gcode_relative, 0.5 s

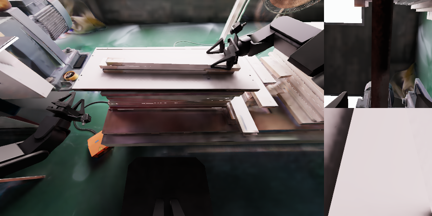R 658 -195 294, 3 91 -42, 100 -3 0, 98. L 487 403 224, 99 -14 1, 0 0 -100, 52. Base. Camera 222 26 588, 51 1 -86, 1 -100 -1

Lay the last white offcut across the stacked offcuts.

T1 G91 G1 X-15.8 Y-34.1 Z60.8 A-0.9 B2.1 C-0.3 S99.6
T2 G91 G1 X0.0 Y0.0 Z0.0 A0.0 B0.0 C0.0 S51.9
M100 (base) 0.0 0.0 0.2
